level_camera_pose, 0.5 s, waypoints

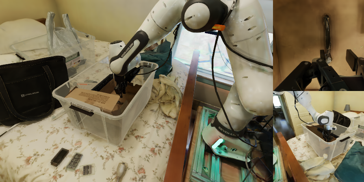R -60 609 733, 10 99 -4, -39 0 -92, 42. Camera 716, 3 62 79, 100 -5 0
R485652433510599496461500408042

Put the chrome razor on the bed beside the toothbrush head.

R487673433508600496462500408043
